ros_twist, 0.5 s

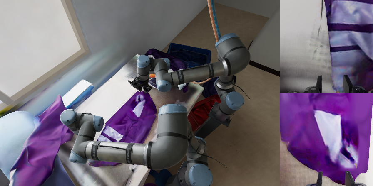R 571 15 202, -1 -1 -100, 100 -2 -1, 35. L 662 496 163, 0 -1 -100, -99 -15 0, 35. Camera 208 532 1103, 34 -45 -83, -80 -60 -1

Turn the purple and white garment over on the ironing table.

right_twist: {linear: {x: -0.021, y: 0.001, z: 0.005}, angular: {x: 0.00, y: 0.00, z: 0.00}}
right_gripper: {position: 0.035}
left_twist: {linear: {x: 0.000, y: 0.000, z: 0.000}, angular: {x: 0.00, y: 0.00, z: 0.00}}
left_gripper: {position: 0.035}
